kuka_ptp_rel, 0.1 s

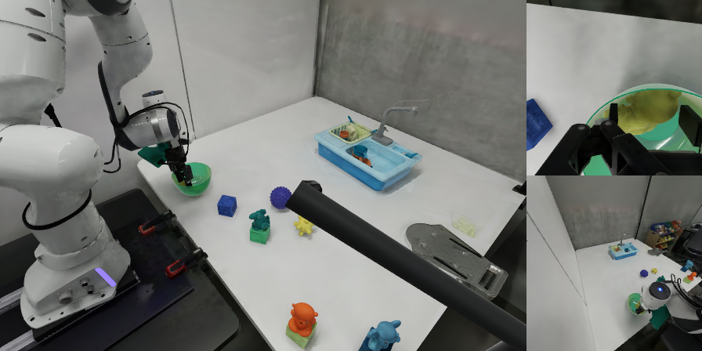R joints 40 32 -3 -140 -30 166 63, 348 264 67, 4 -16 -99, -8 98 -16, 63. Camera 62 -545 752, 50 60 -63, 77 -64 0

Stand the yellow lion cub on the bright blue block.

PTP_REL {A1 0.02, A2 0.06, A3 -0.02, A4 0.03, A5 -0.01, A6 0.03, A7 0.02}
GRIP(63.0)
